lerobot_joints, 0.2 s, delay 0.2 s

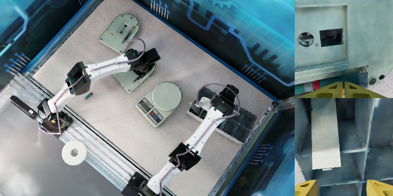R joints -1 136 135 -83 14 -96, 482 -351 123, 11 -23 -97, 99 10 9, 39. L joints -27 136 119 -56 -4 -106, 476 72 54, 28 -5 -96, 94 -18 29, 0. Camera 138 -195 1281, 17 13 -98, 62 -79 0
{"right_j1.pos": -0.7, "right_j2.pos": 135.5, "right_j3.pos": 134.6, "right_j4.pos": -82.6, "right_j5.pos": 13.6, "right_j6.pos": -96.1, "right_grip.pos": 42, "left_j1.pos": -27.2, "left_j2.pos": 136.4, "left_j3.pos": 118.7, "left_j4.pos": -56.4, "left_j5.pos": -3.9, "left_j6.pos": -105.7, "left_grip.pos": 0}

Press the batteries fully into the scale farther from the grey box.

{"right_j1.pos": -1.4, "right_j2.pos": 135.3, "right_j3.pos": 135.5, "right_j4.pos": -85.3, "right_j5.pos": 10.3, "right_j6.pos": -97.9, "right_grip.pos": 43, "left_j1.pos": -27.3, "left_j2.pos": 133.8, "left_j3.pos": 118.2, "left_j4.pos": -56.3, "left_j5.pos": -5.3, "left_j6.pos": -106.5, "left_grip.pos": 0}
